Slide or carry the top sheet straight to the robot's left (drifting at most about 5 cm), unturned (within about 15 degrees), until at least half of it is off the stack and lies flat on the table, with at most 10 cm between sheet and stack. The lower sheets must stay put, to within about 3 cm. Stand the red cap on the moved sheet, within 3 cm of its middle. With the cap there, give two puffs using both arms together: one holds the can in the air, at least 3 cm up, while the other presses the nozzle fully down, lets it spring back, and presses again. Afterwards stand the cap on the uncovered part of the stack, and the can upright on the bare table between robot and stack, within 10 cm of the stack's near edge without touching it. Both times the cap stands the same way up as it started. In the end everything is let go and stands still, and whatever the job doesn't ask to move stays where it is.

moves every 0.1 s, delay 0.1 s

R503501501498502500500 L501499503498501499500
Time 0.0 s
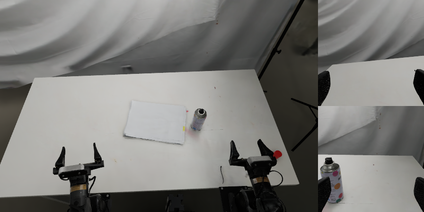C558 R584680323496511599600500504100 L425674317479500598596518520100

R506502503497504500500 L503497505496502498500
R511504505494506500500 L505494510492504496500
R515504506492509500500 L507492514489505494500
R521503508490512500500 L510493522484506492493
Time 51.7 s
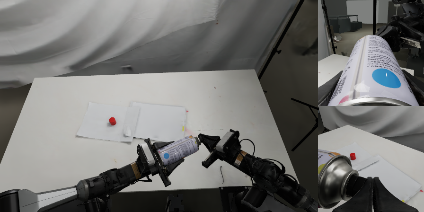C558 R536661321431531565570505572000 L516662307590504543543499410061

R493500493500496500500 L508491501502501497490
R493500493500496500500 L508491501
R492500492500495500500 L508491501
R492500492500495500500 L508491501
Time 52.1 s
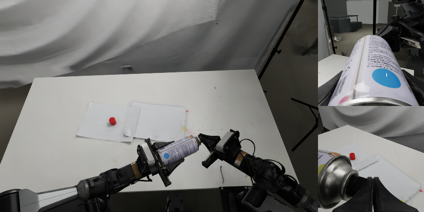C558 R536661321431531566570505571000 L516662307590504543543499410061

R492500492500495500540 L508491501
R492500492500495500540 L508491501
R491500491499495501540 L508490502
R487500487499493501540 L509490503
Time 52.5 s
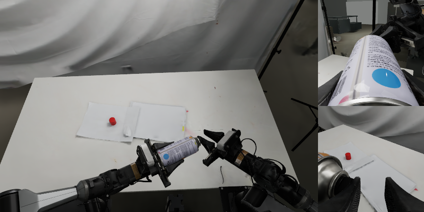C558 R538662323434532568573503569034 L516662307591504542542499409061

R484499485500491501540 L510489503
R480499482500489502538 L511489504
R477499480499488502524 L514489506
R475498479499487502512 L516488508
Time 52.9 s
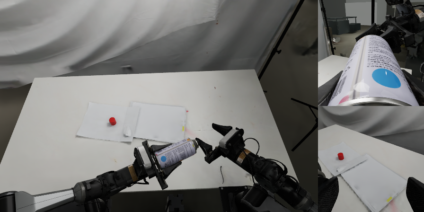C558 R541662325438532572576503565084 L513662305591503541542499409061

R474498479499486502506 L519488509
R474499479499486502505 L520488510
R475498479500487502505 L520489510
R475498480500487502505 L520489511
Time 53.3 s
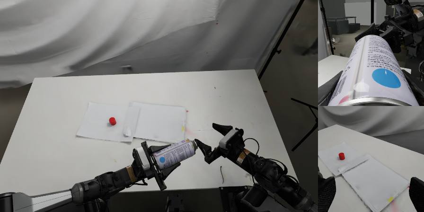C558 R541662325437532571575503566088 L513662304591503541541500409061

R476499480499487502505 L521489511
R476499480499487502505 L521489512
R476499481500487502505 L521489512
R476499481500488501505 L521489512
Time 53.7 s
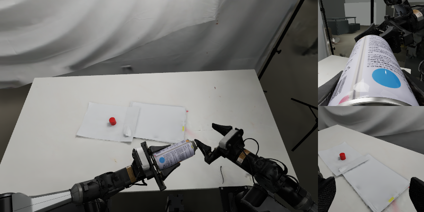C558 R540662324437532571575503566088 L513662304591503541541500409061

R477499481499488501505 L522489512
R477499481499488502505 L522489512
R477500481499488502505 L521489512
R477500481499488501505 L521489512
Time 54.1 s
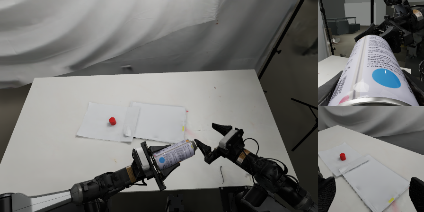C558 R540662324437531571575503566088 L513662304591503541541500409061

R477500481499488501505 L521489512
R477499481499488502505 L521489512
R477499481499488502505 L521489512
R477499481499488501505 L521489512
R477500481499488501505 L516490510
R477500481499488502505 L510491507
R477500481499488502505 L497493502
R477499481499488501505 L484495496
R478500482499489501500 L474497493
R483501485499491500500 L469500492
R488501490489498509500 L473503496497497500490
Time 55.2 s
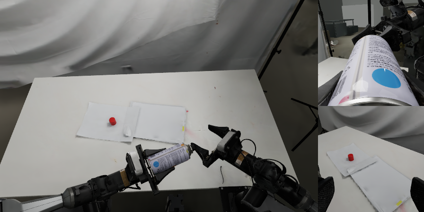C558 R536661321431530565569504572092 L507661301592501539539502408061

R494501495480505517500 L477504496498498501490
R499501500466514529500 L488504497
R501500501457519537500 L495502499
R502501502451522542500
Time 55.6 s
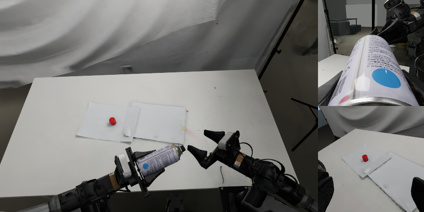C558 R533661318427530561568535564093 L500662300591501542542500409061

R502501503449523543500
R502501503449523543500
R502501502449523543500
R502502502456520536500 L505500503
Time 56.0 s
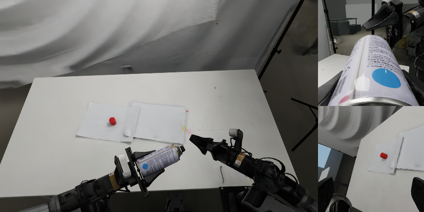C558 R533661318427530561547588513093 L500662300591502542542500409061

R502502502463518530500 L510500505
R502502502477512518500 L521499511
R502501502489507508500 L530496515
R502501502497503501500 L535493518501500497490
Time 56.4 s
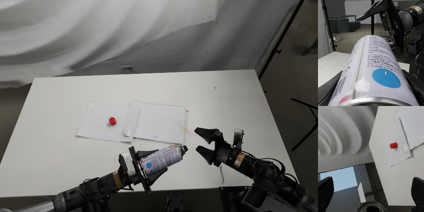C558 R533662318428531562515594470093 L504664301591504541541500409061

R502500503 L537492520501499497490
R501500503 L537493520501499497490
R501500502 L534494518
R501499502 L526494513
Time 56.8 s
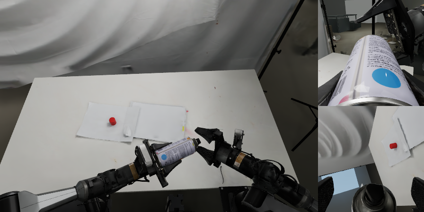C558 R533662318428532562514594469093 L515664308591505542542500409061

L522494510
L519495509
L518495508
L515496507
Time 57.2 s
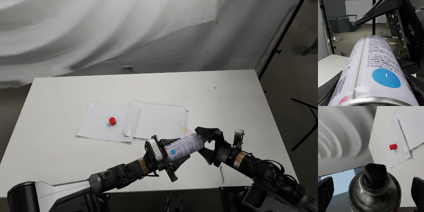C558 R533662319429532563515594469093 L522664312591504542542500409061

L513496506
L510495504
L509495504
L510495504
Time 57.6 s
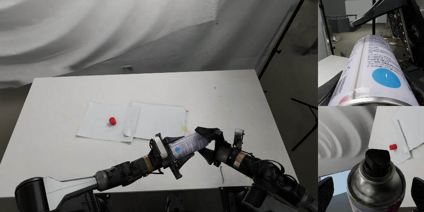C558 R533662319429532563515594469093 L526664313591504542542500409061

L511496505
L510496504
R500500500500500500460 L507495502
R500500500500500500460 L504495501
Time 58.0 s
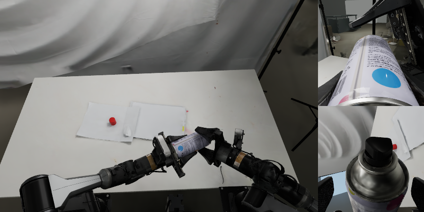C558 R533662319429532563515594469085 L528665315591505542542500409061

R500500500500500500460 L503495501
R500499500501500501460 L503497500
R500499500501500501460 L503497500
R500499500501500501460 L503497500
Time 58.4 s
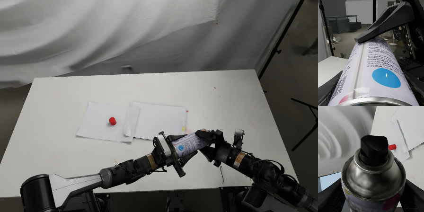C558 R534662319429532563515594469061 L528664315591504542542500409061

L503497500
L502497500
L502497500
L502498500
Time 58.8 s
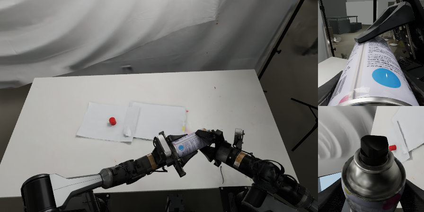C558 R534662319429532563516594469061 L528664315590504542542500409061

L502498499
L501497499
L501497499
L501497499
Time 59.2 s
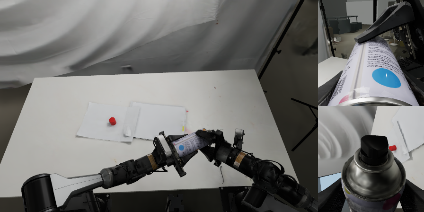C558 R534662319429532563515594469061 L528664315590504543543500410061

L501497499
L501497499
L501497499
L501497499
L501497499
L501497499500500499540
L501497499500500499540
R499499499 L501498499500500499532
R498500498 L500500499500501500512
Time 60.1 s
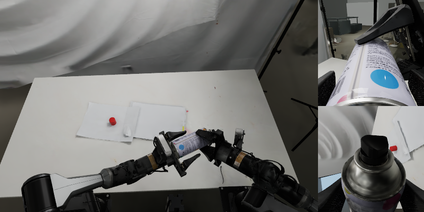C558 R534662319429532563515594469061 L529663315590503543543499410093

R498500498
R499501498
R498501498 L500502500
R498501498 L495500498
